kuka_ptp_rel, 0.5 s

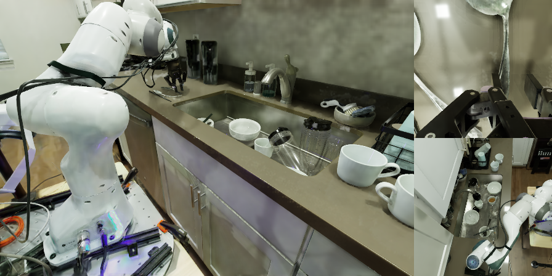R joints 37 51 14 -56 -21 103 147, 569 508 17, 7 -15 -99, 99 -6 8, 33. Camera -19 -494 348, 54 68 -50, 78 -63 -2

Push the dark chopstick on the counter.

PTP_REL {A1 -7.89, A2 -21.91, A3 5.98, A4 -35.68, A5 7.46, A6 16.62, A7 -2.86}
GRIP(22.8)
